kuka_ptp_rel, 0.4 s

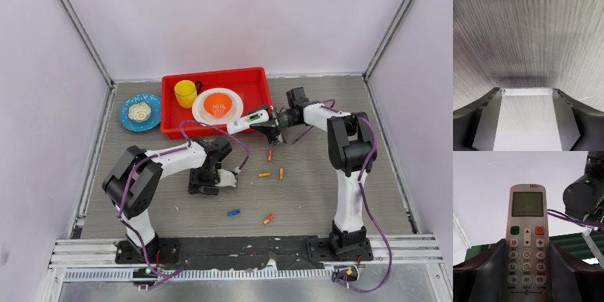R joints 12 124 84 -25 -83 116, 388 -42 174, -17 98 -10, -99 -17 1, 47. L joints -41 102 62 -53 -7 52, 229 163 23, 3 12 -99, -100 7 -2, 61. Camera -176 18 947, 50 3 -86, -1 -100 -4

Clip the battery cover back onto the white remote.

R: GRIP(35.8)
L: PTP_REL {A1 8.04, A2 -7.24, A3 -6.11, A4 6.13, A5 13.21, A6 4.08}
L: GRIP(54.9)
